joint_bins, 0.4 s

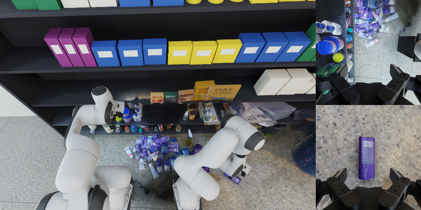R joints -44 49 -23 -144 -14 195 36, 110 -627 -129, -16 -17 -97, -79 61 3, 85. L joints 1 -42 0 -153 -1 112 44, 334 231 319, 2 -2 -100, -100 -3 -2, 85. Camera -165 -40 1250, 56 0 -83, -1 -100 0

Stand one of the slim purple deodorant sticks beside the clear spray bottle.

128 138 127 133 132 136 130 255 128 128 128 128 128 128 128 255
